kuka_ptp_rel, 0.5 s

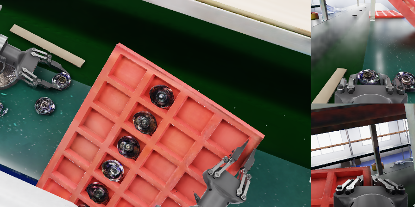R joints 72 -76 -155 120 17 21 22, 382 -284 202, 98 -21 -4, -22 -95 -20, 19. L joints 29 -48 18 -42 -32 -32 76, 448 231 9, 7 -90 -42, -100 -8 0, 53. Camera 38 -222 984, 41 17 -90, 39 -92 0

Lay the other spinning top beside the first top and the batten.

R: GRIP(0.0)
L: PTP_REL {A1 0.20, A2 1.23, A3 -0.09, A4 -2.49, A5 -0.31, A6 1.57, A7 -0.38}
L: GRIP(65.1)
